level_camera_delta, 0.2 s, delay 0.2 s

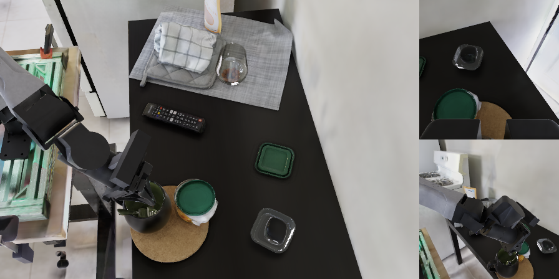R -117 707 280, 76 61 -24, -29 -2 -96, 1. Camera 880, 0 86 51, 100 0 0

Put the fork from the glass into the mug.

R496501503499500499499
